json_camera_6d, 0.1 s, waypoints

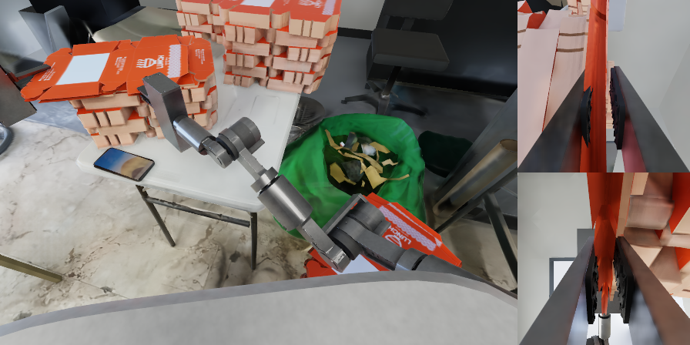R -296 -208 640, -69 -55 47, 0 65 76, 10. L -614 -294 712, 55 -64 54, 0 -65 -76, 10. Base. Head -6 50. Camera 564, 0 -64 -77
{"right": {"position": [-0.296, -0.208, 0.640], "rotation": [0.724, -0.525, 0.447, -0.001, 0.648, 0.762], "gripper": 0.010}, "left": {"position": [-0.614, -0.294, 0.712], "rotation": [-0.837, -0.419, 0.351, 0.003, -0.646, -0.763], "gripper": 0.010}, "base": [0.000, 0.000, 0.000], "head": [-0.104, 0.873]}

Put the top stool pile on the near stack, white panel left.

{"right": {"position": [-0.299, -0.204, 0.643], "rotation": [0.730, -0.525, 0.437, 0.002, 0.641, 0.768], "gripper": 0.000}, "left": {"position": [-0.615, -0.293, 0.719], "rotation": [-0.839, -0.420, 0.347, 0.003, -0.640, -0.768], "gripper": 0.000}, "base": [0.000, 0.000, -0.001], "head": [-0.101, 0.872]}
